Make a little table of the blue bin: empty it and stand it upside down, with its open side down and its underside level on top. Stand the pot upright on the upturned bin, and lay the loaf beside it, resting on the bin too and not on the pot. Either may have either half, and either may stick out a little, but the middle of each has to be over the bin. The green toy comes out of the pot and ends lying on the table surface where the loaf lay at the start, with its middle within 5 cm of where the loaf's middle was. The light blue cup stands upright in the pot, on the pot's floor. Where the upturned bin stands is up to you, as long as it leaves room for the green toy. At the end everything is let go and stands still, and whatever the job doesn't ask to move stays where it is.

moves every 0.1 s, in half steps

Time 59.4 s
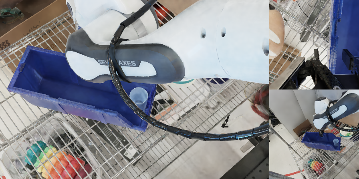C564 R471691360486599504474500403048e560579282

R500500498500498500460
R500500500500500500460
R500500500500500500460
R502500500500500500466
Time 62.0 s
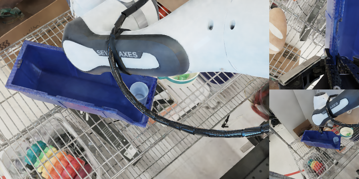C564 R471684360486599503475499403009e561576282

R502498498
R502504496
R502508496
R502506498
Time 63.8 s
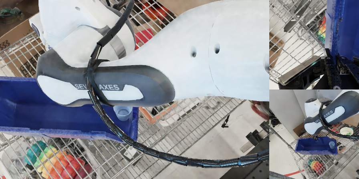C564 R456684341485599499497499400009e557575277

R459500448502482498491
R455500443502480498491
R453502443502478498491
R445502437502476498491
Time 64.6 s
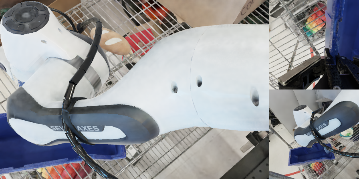C564 R444683322484599497518500402009e553575271

R456516466500484496491
R460518472500486498491
R469518486502490498491
R478524497502494498491
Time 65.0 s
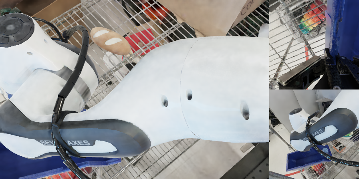C564 R440684316485599495525499403009e551577270

R484528505
R486530507
R486532507
R484532505502498498491
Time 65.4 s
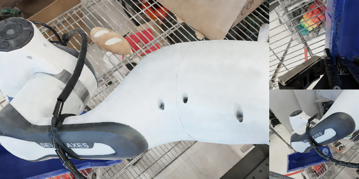C564 R440687316486599495526499403009e551579270

R482532505
R482528505
R482524505
R482518507
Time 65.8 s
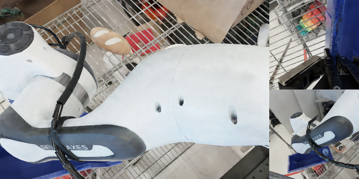C564 R440689316486599495527499404009e550581270

R484516507
R484516507
R484516507
R484516507
R486514507
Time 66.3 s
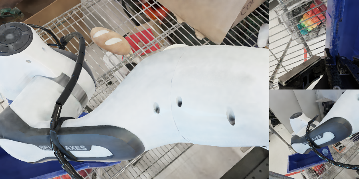C564 R439689316486599495527499404009e550582270

R490514507
R496512506
R500510504
R502506502
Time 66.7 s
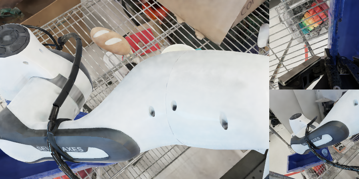C564 R437690317485599496527500404009e549584270

R504504498
R506502498
R506500496
R506500496
R506500496
R506500496
R506500496
R506500496
R506500496
R506500496
R506500498
R506500498
R506500498
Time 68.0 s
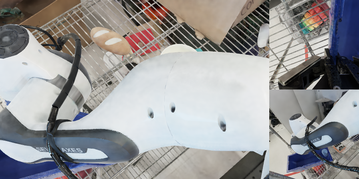C564 R437691317486599496527500404009e548585270

R504500498498500500521
R504500498498500500521
R504500498498500500520
R500492502500500502511
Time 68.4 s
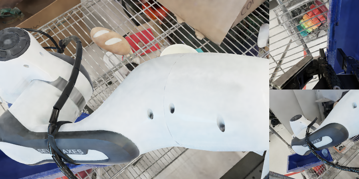C564 R439692316487599495527499404029e548585270

R494486506
R494486506
R494488506
R496492504
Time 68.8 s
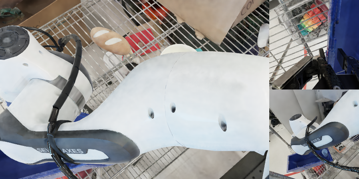C564 R438691316487599496527500404030e549584270

R498496504
hold
hold
hold
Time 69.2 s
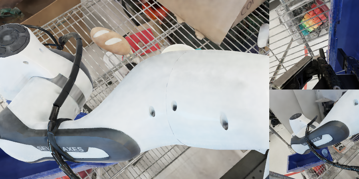C564 R438690317486599496527500404030e549584270

R504478500502500500500
R510456501504500498500
R538446494506500494500
R567446486509500490500
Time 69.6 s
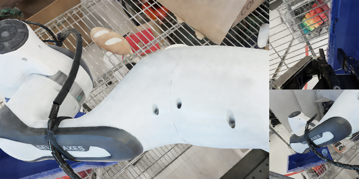C564 R439686317486599497527501404030e550580269

R577458484509502490500
R591474479509502490500
R602488474511502491500
R602496474511502491500
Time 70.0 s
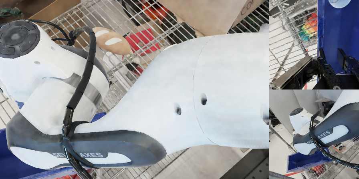C564 R450683314490599501528503404030e555569267

R606508474511504491500
R604514476511504491500
R595516479510504493500
R569510484508502494500
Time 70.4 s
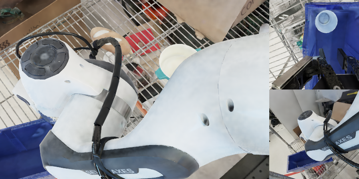C564 R463686311494600504527505404030e559560264

R555510489508502496500
R542510494508502496500
R536512498508502496500
R530512500508502496500
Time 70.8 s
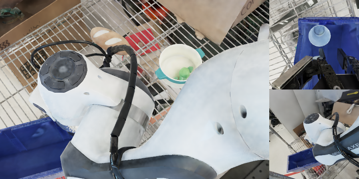C564 R470689310496600506527507404030e561557263

R522510501506502498500
R518506501506502498500
R514504503506502498500
R512502503506502498500
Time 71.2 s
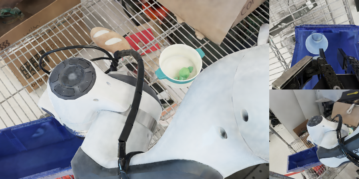C564 R474691309497600507527507404030e562557262

R510502503506502498500
R508500504506502498500
R504498504506502500500
R498494506
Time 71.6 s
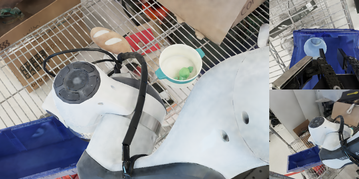C564 R476692309497600507527508404030e562556262

R496492506
R494490506
R494492506
R494492504
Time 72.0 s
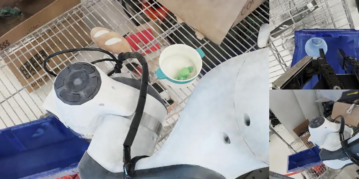C564 R476692310497600509527509404030e562556262

R496496502
hold
hold
hold
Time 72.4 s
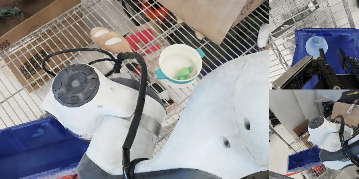C564 R475691310497599510526510404030e562556261

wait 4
R498522504
R496540506
R496540506
R496550508
R493550510
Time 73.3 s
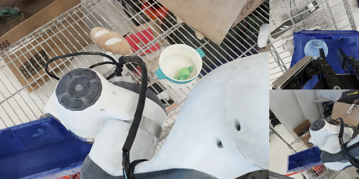C564 R476695310497600510527510404030e560558262

R489548511
R487544513
R485534513
R485530513
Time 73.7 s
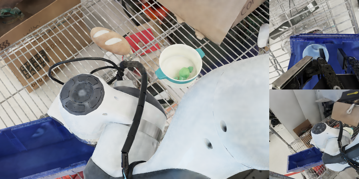C564 R476700310497600509527510404030e559560263

R485526511
R485528511
R487530511
R487530511
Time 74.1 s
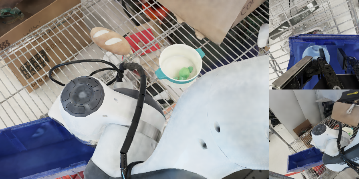C564 R476703310497600509527510404030e558562263

R487524511
R487518511
R487514509
R487512509
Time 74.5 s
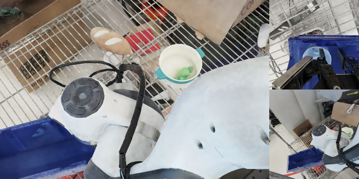C564 R476704311497600510527510404030e557563264

R490510507
R494508506
R498506504
hold
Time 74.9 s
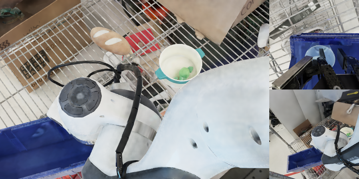C564 R474706312497599510527510404030e556565264

hold
R502496498
R502496498
R502496496
R502496496
R502496496
R502496496
R502496496
R502496496
R502496496
R502496496
R504496498
R504498498
R504498498
R504498498
R504498498
R504500498
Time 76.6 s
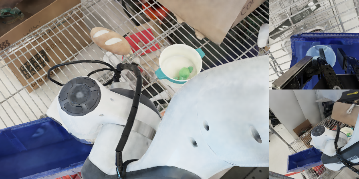C564 R474705312497599510526510404030e556565265

hold
hold
hold
hold
hold
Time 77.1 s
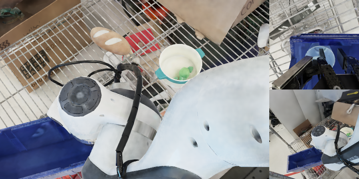C564 R475706312497600509526510404030e556565265

R500498500500500500470
R500498500500500500470
R500500500500500500473
R500500500500500500484
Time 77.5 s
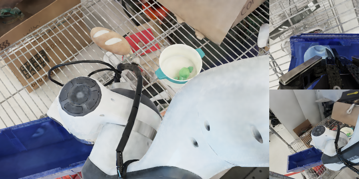C564 R475705312497600509526510404006e556564265

R500500500500500500494
R500502500500500500495
R500502500500500500495
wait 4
R498476500
R498450500
R498406498
R500372498
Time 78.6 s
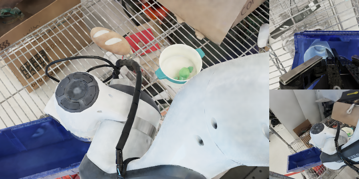C564 R474699312497599510526510404005e558561264

R520352501
R538348504
R540392500
R532438496
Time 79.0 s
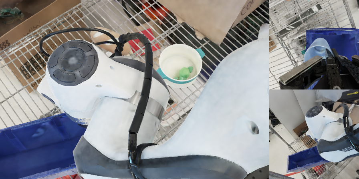C564 R477679314498599511525511404005e566551260

R519478491
R507502490496494500495
R500508492496494500495
R494504498
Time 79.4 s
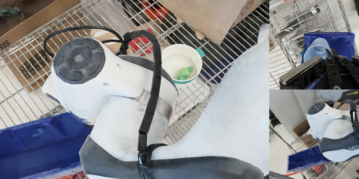C564 R479678313499599510527510404005e569549259

R492500502
R490498501
R490498503
R490498503
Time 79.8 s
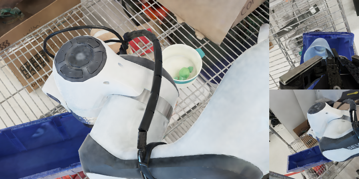C564 R479678312498600509527509404005e569549259

R492498504
R494500504
R496502502
R496504502
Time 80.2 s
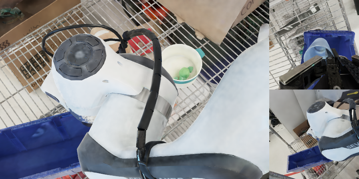C564 R479677313497600509527510404005e569549259

R498504502
R498504502
hold
hold
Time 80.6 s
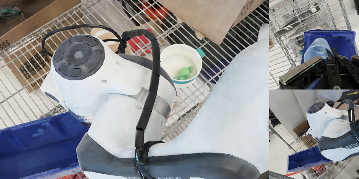C564 R478678313498600509527509404005e568549259

hold
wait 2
R499504526
R497508554
R494522578
